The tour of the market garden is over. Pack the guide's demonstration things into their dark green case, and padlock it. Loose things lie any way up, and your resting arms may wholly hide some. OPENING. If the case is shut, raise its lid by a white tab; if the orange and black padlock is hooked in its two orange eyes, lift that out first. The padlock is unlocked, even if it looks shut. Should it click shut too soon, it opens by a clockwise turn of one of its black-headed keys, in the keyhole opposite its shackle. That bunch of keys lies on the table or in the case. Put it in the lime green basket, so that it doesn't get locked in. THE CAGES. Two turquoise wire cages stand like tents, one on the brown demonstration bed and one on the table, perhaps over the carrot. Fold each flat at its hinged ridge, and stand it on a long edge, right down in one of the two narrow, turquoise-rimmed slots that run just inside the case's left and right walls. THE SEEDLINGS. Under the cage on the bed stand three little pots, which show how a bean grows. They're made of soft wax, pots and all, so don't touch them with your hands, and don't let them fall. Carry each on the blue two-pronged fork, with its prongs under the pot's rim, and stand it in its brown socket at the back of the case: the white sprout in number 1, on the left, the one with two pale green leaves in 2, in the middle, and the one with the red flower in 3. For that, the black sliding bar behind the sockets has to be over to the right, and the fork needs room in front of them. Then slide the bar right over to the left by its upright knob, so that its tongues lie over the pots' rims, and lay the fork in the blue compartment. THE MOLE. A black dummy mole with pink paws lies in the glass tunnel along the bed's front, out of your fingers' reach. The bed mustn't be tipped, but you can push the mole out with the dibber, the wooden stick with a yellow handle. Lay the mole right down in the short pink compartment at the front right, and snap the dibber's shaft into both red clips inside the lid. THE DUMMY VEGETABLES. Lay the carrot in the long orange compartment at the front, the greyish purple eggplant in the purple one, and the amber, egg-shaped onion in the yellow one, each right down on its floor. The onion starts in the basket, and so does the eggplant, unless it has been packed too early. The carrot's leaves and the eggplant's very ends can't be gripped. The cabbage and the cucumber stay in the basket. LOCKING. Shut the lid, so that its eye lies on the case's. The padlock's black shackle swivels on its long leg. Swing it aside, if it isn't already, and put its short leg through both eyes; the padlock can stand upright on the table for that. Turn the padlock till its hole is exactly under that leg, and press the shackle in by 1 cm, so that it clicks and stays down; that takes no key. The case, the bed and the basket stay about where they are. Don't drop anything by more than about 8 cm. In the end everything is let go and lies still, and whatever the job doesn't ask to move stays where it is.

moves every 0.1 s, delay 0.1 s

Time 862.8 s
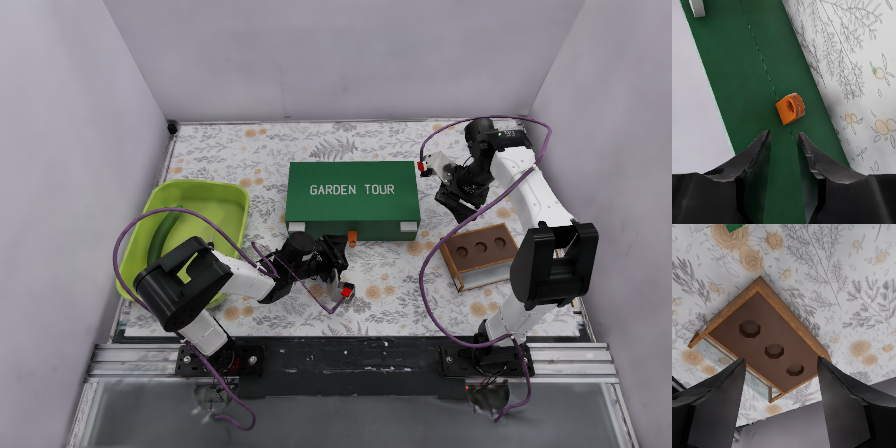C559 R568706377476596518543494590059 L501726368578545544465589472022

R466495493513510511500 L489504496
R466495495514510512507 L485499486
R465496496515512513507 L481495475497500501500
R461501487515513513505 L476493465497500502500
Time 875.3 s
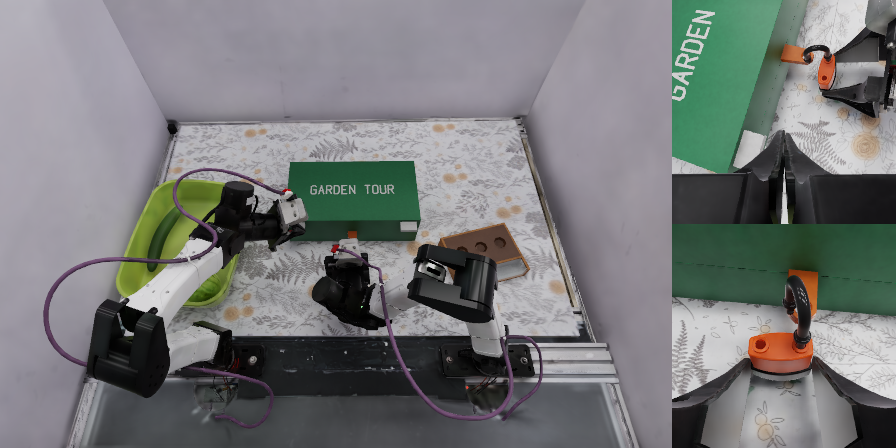C559 R502736362497528596600493505048 L478706366582547533528517406000

R502487507506505507490 L515524503488496499500
R502489507505506506490 L513523503489496499500
R503491507505506505490 L510519503491497499500
R503493507505506504490 L509516503493497499500
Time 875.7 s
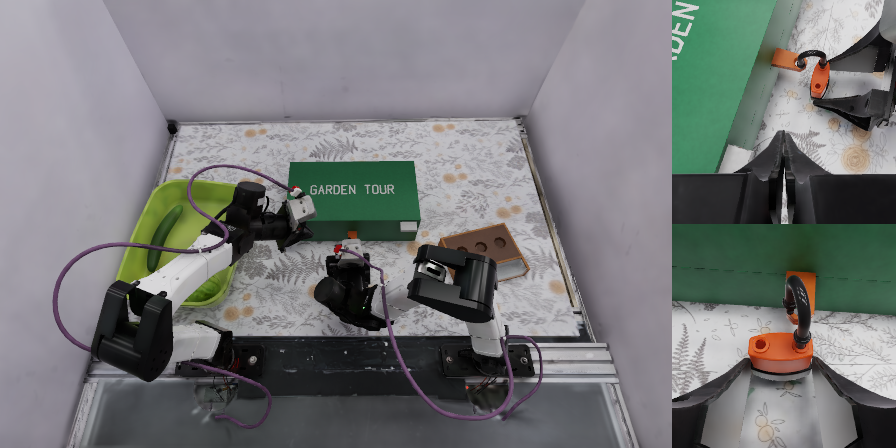C559 R502736363496527596600496505048 L482710367582548530530508405000

R503494507505505504490 L509515502494498499500
R503496506504505503490 L509515502494498500500
R504497506504505503490 L509515502494498500500
R504496506504505502490 L506514502494498500500
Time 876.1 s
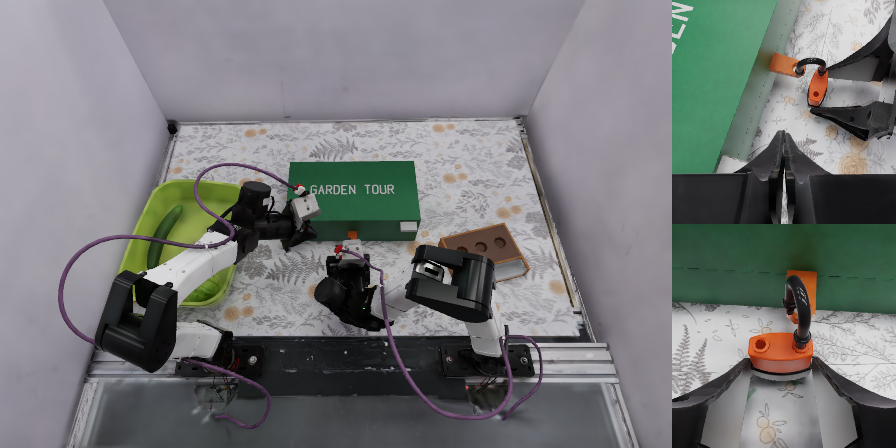C559 R502736363496526597600498505048 L485712367583548529531504405000

R504496506504505502490 L504511502495498500500
R504495506503505502490 L503508502497498500500
R505496505503505501490 L502507501497498500500
R505496505503505501490 L502507501497498501500
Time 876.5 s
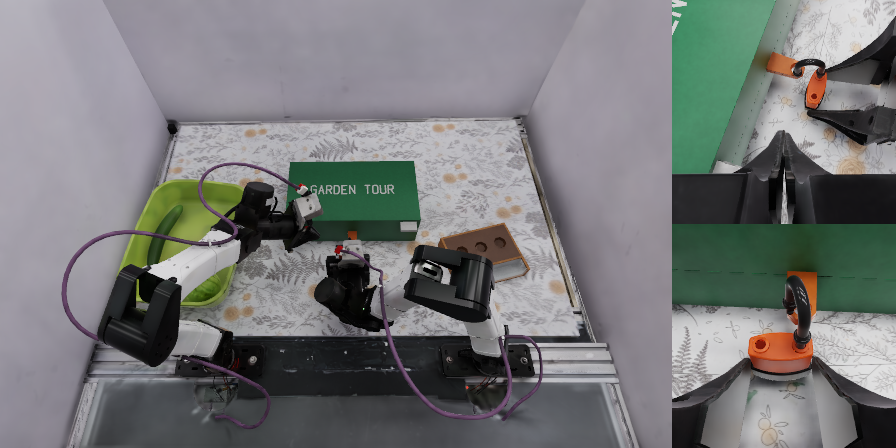C559 R501736363496525597600499504048 L485714367583549529532502405000

R505496505503505501490 L502508500497499501500
R504495505503504501490 L501508500
R502495504502503501490 L500505500
R500495502502502502490 L500502501
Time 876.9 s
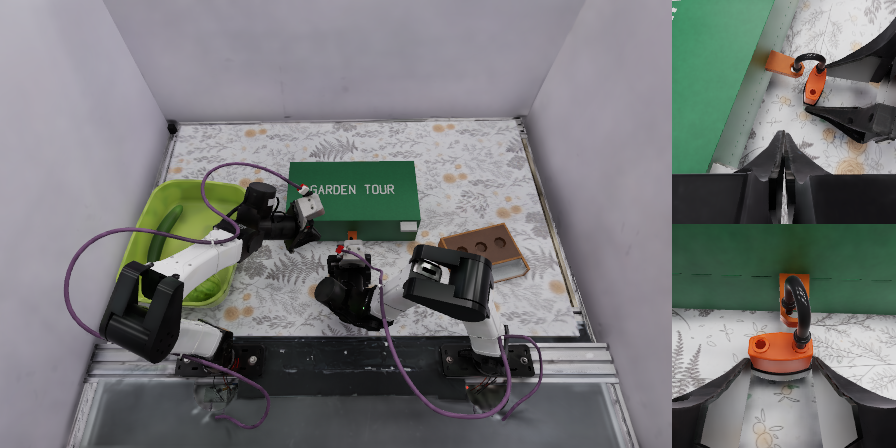C559 R503736364499524597600498501048 L486715367582550528532500405000

R498496501
R497497501
R496497500
R497498500
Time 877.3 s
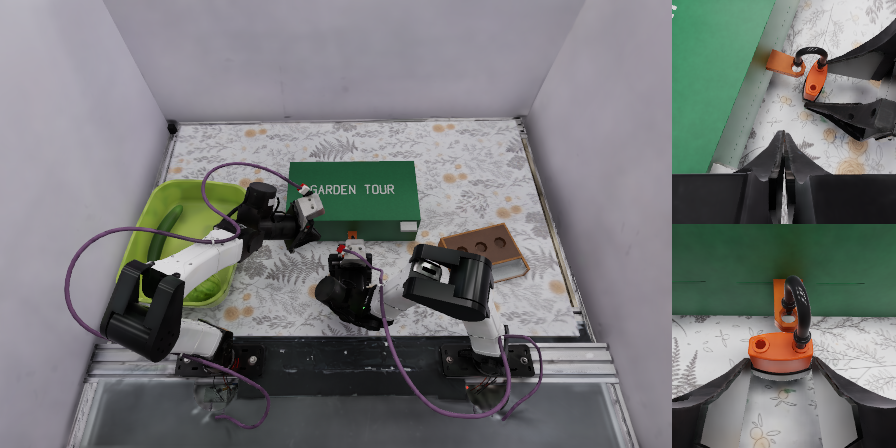C559 R504735364501522597600499500048 L486715368582550529533500406000

R497499500
R497499500
R497499500
R498499500
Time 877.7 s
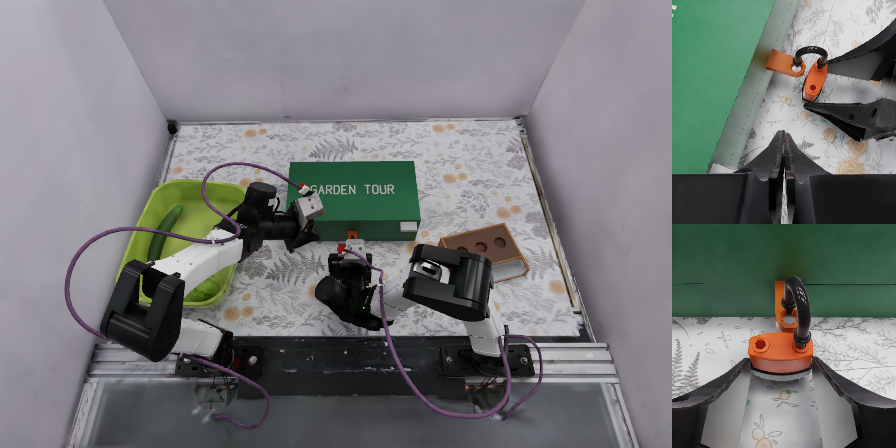C559 R503735364501522598600500499048 L486716368582550528533500406000

R498500500
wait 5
R500501499
R501502499501500500490
R501505500
R502507500501501500490
R503509499
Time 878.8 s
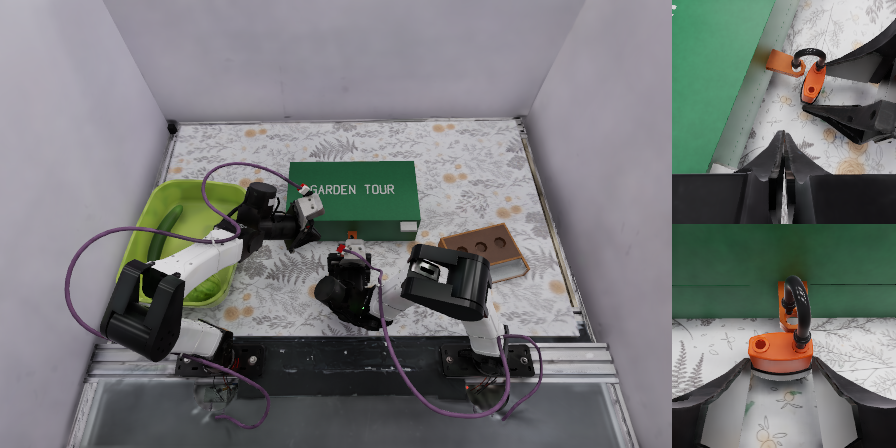C559 R502736365500522598600501499048 L486716368582550528533500406000

R504509499
R503508499
R503506499
R503503499
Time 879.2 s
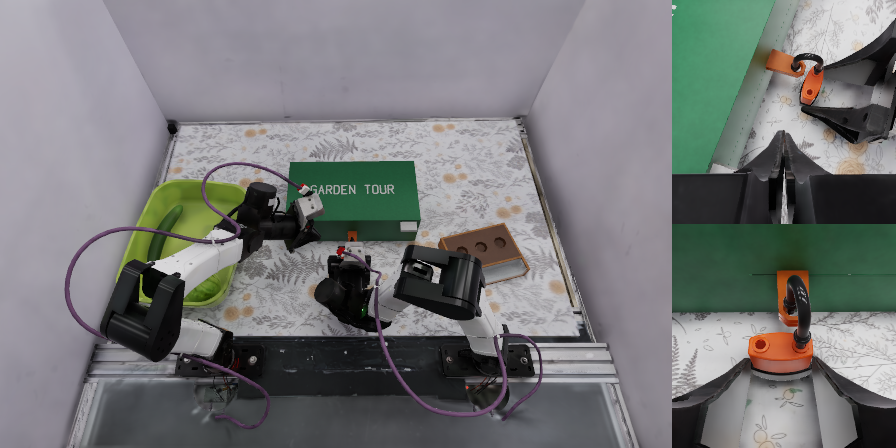C559 R503738365501522598600500499048 L486716368582550528533500406000

R503501499
R503500499
R503501499
R503501498
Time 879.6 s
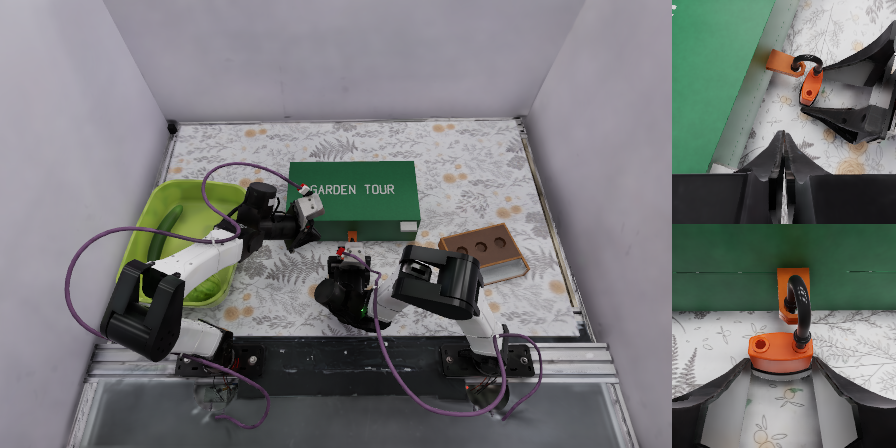C559 R503739365501521598600501499048 L486716368582550528533500406000

R503501499
R504501499
R504501500
R504501499
R504502499
R503502499
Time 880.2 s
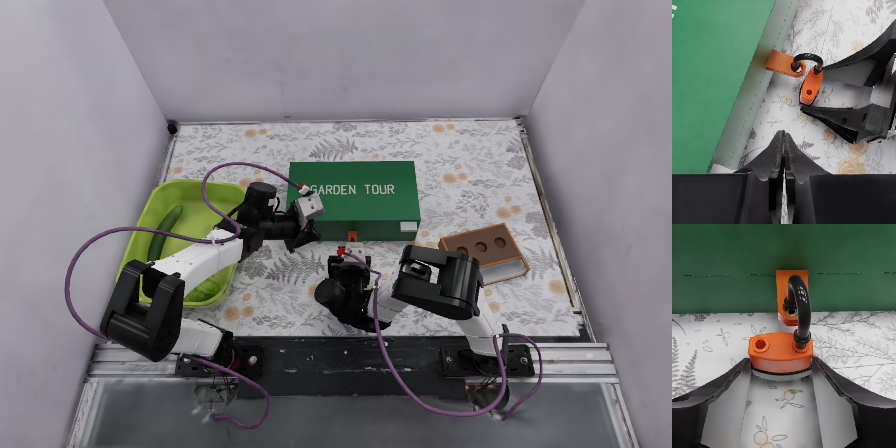C559 R503738365501521598600501498048 L486716368582550528533500406000

R502501499
hold
hold
R506501503
R511501505
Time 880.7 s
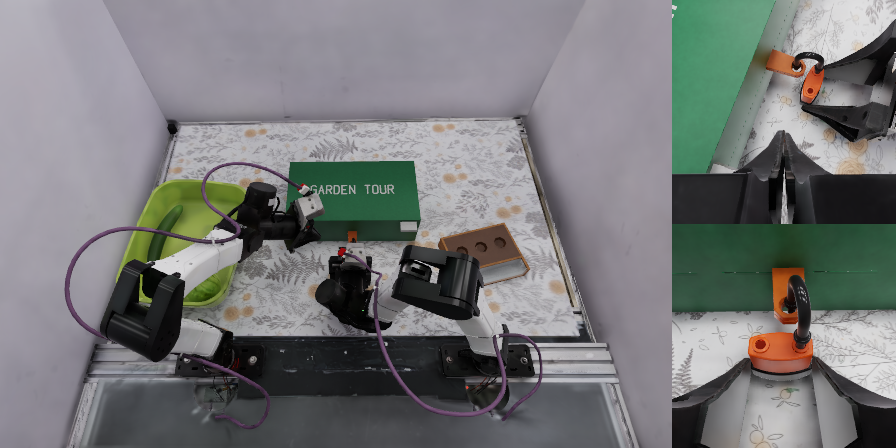C559 R503739365502521598600501498048 L486716368582550528533500406000

R512500508
R510498511
R507499512
R503499508
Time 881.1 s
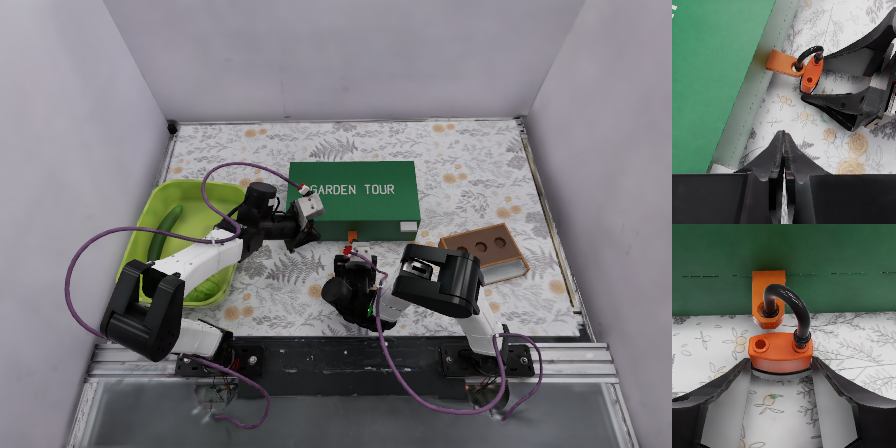C559 R507739366503520598600500497048 L486716368582550528533500406000

R501499508
R500499508
R500499511
R499500511
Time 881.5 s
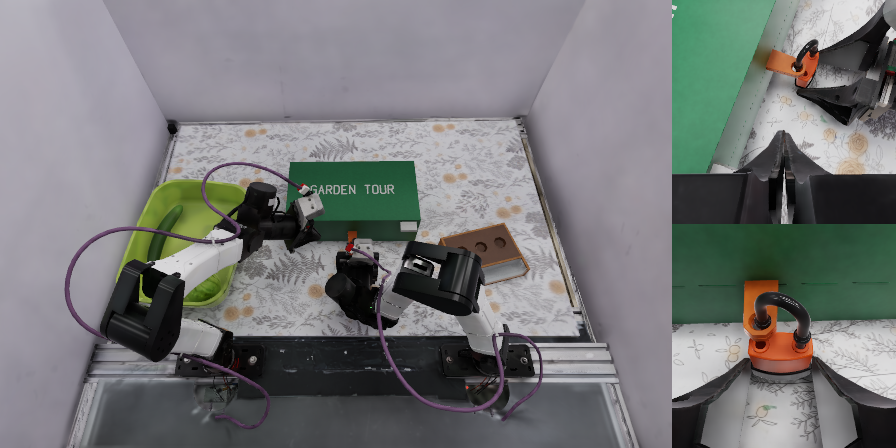C559 R508739368503520598600500497048 L486716368582550528533500406000

R498500508499497500490
R497501505499497500490
R497502503499497500490
R497503503498497500490
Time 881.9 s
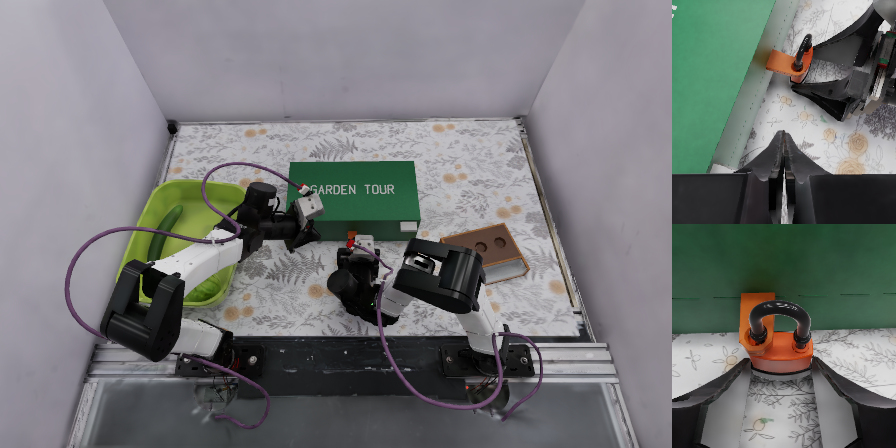C559 R509738370503520598600500497048 L486716368582550528533500406000

R497503502498497500490
R497503502498497500490
R497502502499497500490
R497502501
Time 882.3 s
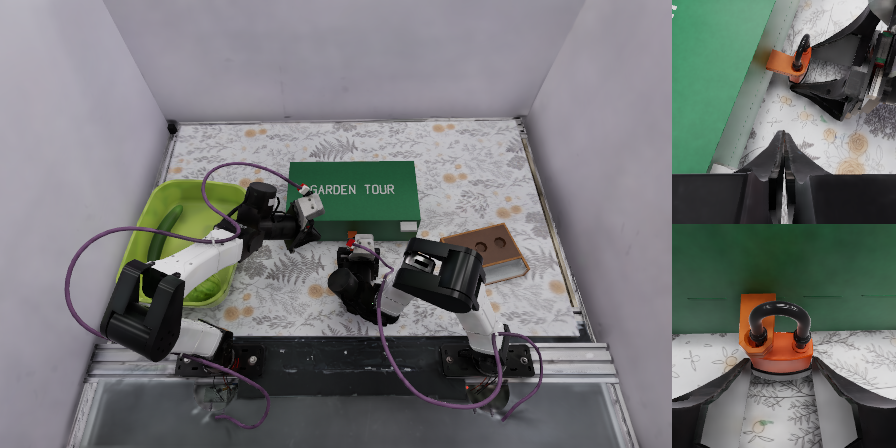C559 R509738371502520598600500497048 L486716368582550528533500406000

R497501500
R498500500
hold
hold
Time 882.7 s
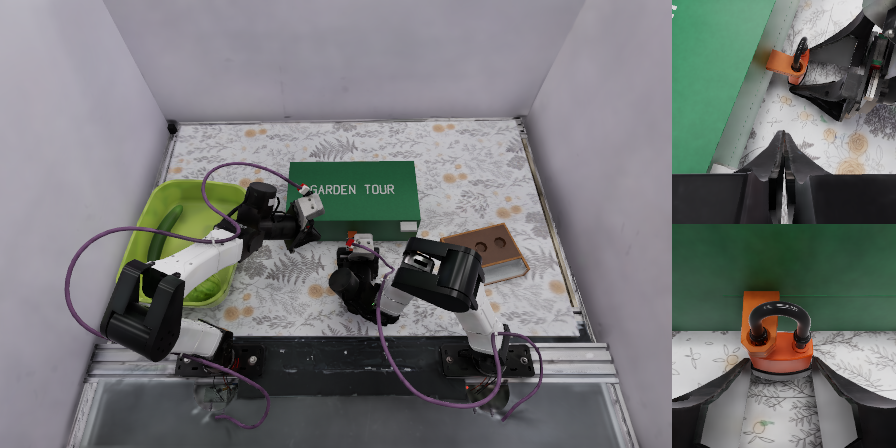C559 R508739371501521598600500499048 L486716368582550528533500406000

hold
hold
hold
R501500499 L508490507496497501514
L515479514492494503507
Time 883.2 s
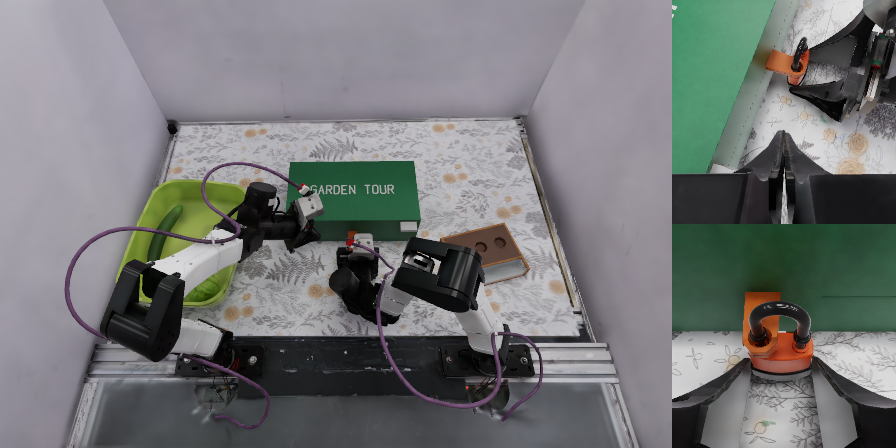C559 R508739371500521598600500500048 L486715368582550528533500406000

R502499499 L518475517490493503506
L517475519487490505500
L514481517483488506500
L515482517481486508500
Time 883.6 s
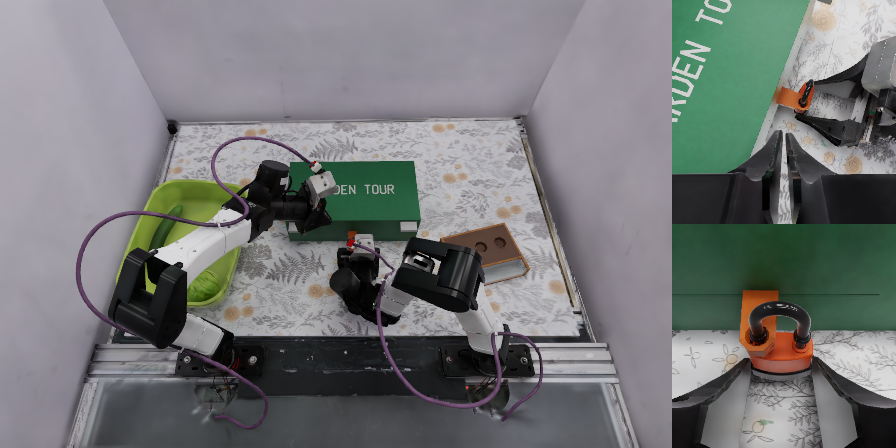C559 R508739371500521598600500500048 L494705374581552528535496406004

L510489512484488507500
L509489511483487508500
L510489511481485508500
L512486514481485508500
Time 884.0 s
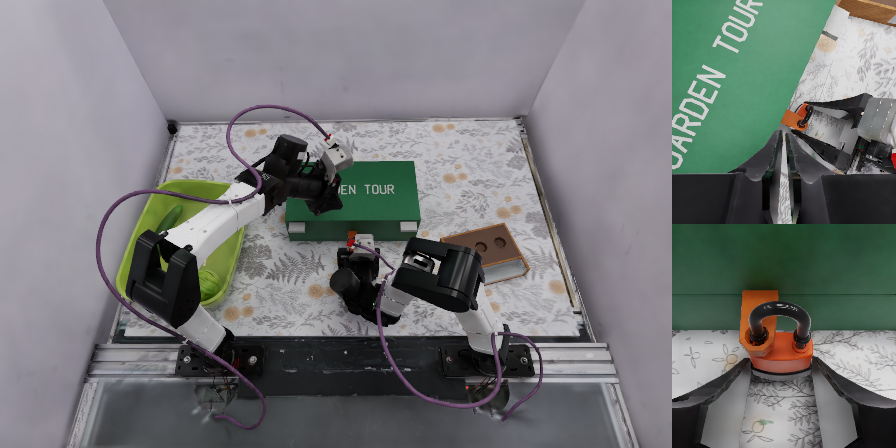C559 R508739371500521598600500500048 L500697380576558527543486411004

L512491510481482510500
L507500504480479512500
L502514496480476515500
L497525491481474516500
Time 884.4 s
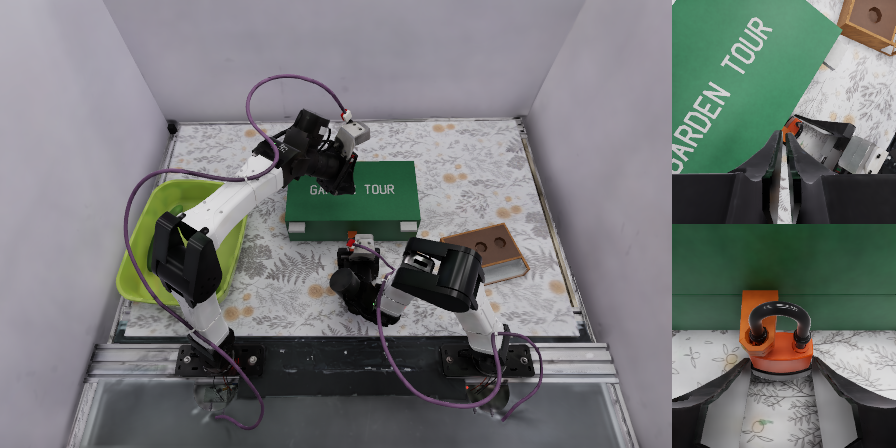C559 R508739371500521598600500500048 L507691385569567528554477419004

L492532488482472517500
L491532489483471517500
L492528492486470517500
L493526493487470517500
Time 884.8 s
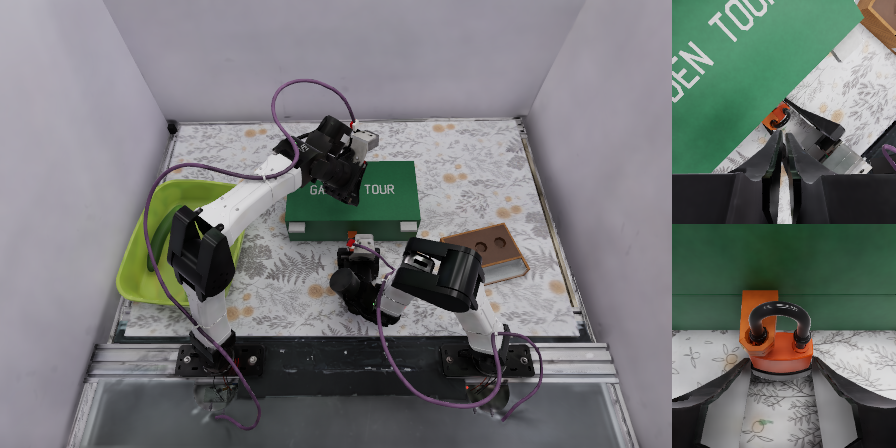C559 R508739371500521598600500500048 L508698381553580527572474436004

L493526493488470517500
L492527492488471517500
L491527492488471517500
L490527491488471518500
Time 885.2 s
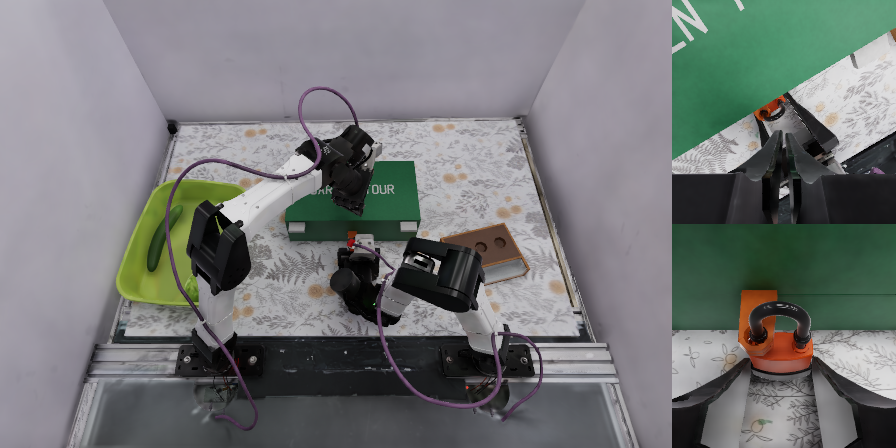C559 R509739371500521598600500500048 L510705378535590527588478457004

L489526490488471518500
L489524489489473517500
L487519491492478515500
L487515492493480514500
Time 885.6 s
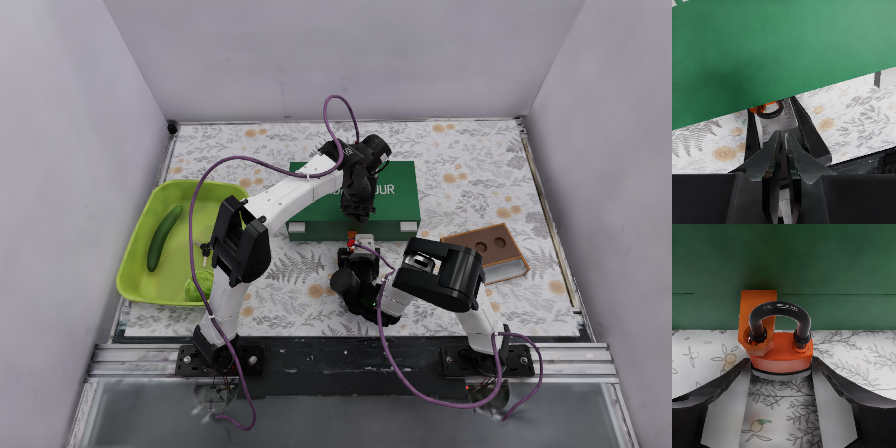C559 R509739370501521598600500500048 L511711375520595522596485477004

L487512493495483513500
L488509495496486511500
L488508495498490509500
L488506497499493508500
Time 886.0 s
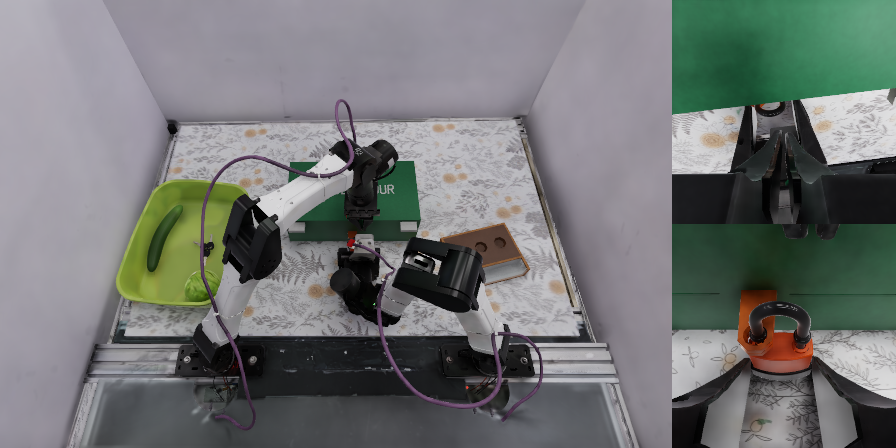C559 R509739370501521598600500500048 L511715374510598517599492491004

L488504499500494507500
L489503499501495507500
L490507500501496507500
L490510500501496507500
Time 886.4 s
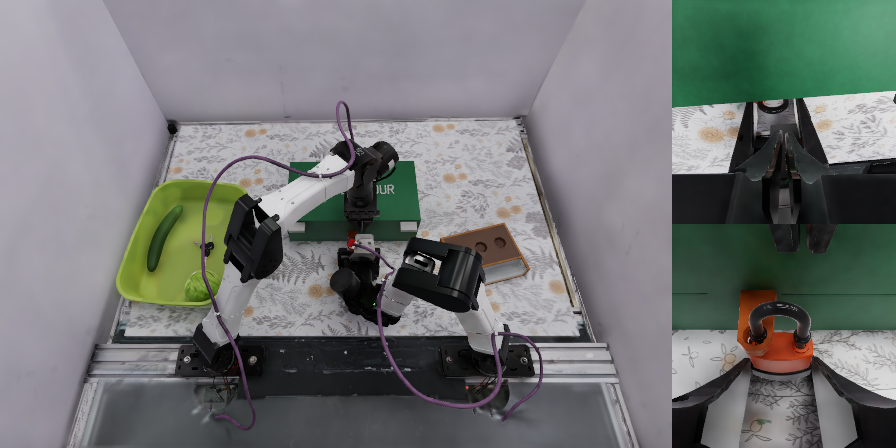C559 R509739370501521598600499499048 L510715373507598516600494495004

L492512500500497506500
L492514500500497505500
L492514499500498505500
L492512499500498505500
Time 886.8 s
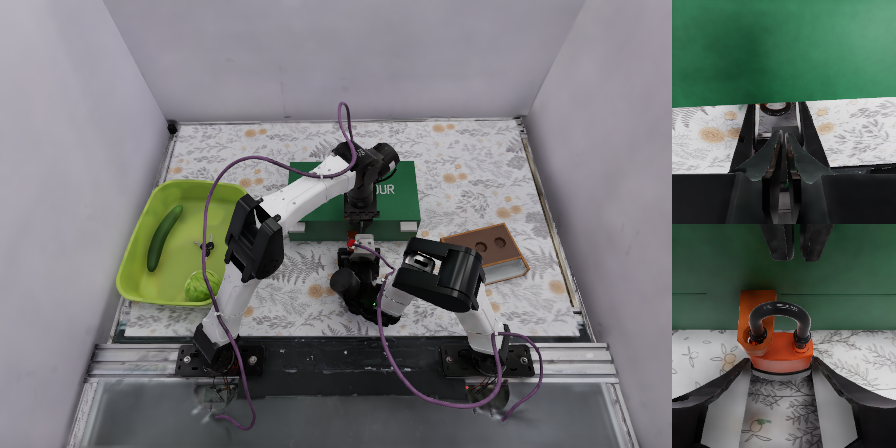C559 R509739370501521598600499499048 L510716373505599516600496497004

L493510500500498504500
L494508501501498504500
L494508501501498504500
L494508501501498504500
